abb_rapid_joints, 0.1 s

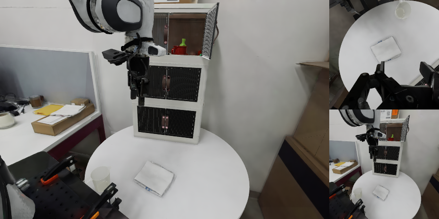R joints -3 -11 -3 -150 4 137 19, 417 -31 432, -2 5 -100, 45 89 4, 69. Camera 22 -378 624, 80 46 -40, 51 -86 3
MoveAbsJ [-2.8,-11.5,-3.1,-149.8,3.8,137.3,18.5], vmax, fine, tool0;
g_MoveTo 68.8;

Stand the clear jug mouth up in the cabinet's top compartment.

MoveAbsJ [-2.0,-7.1,-0.8,-151.7,3.5,143.3,26.3], vmax, fine, tool0;
g_MoveTo 68.4;
